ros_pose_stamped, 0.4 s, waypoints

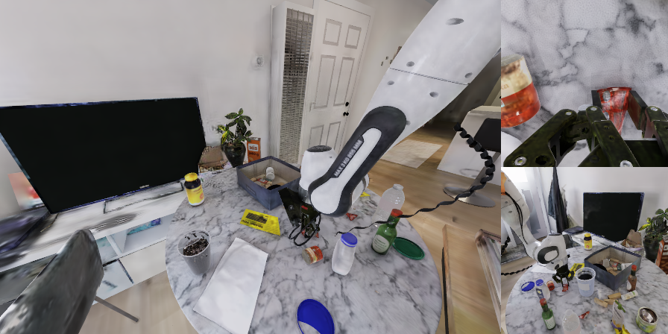R 511 79 22, 0 -2 -100, 77 -64 1, 33. Camera 331 531 529, 65 -61 -45, -69 -72 -3
pose: {position: {x: 0.5112, y: 0.0791, z: 0.0221}, orientation: {x: 0.906, y: 0.424, z: -0.005, w: 0.009}}
gripper: {position: 0.0326}

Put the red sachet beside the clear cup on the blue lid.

pose: {position: {x: 0.4677, y: 0.1349, z: 0.1121}, orientation: {x: 0.801, y: 0.598, z: 0.015, w: -0.001}}
gripper: {position: 0.0000}
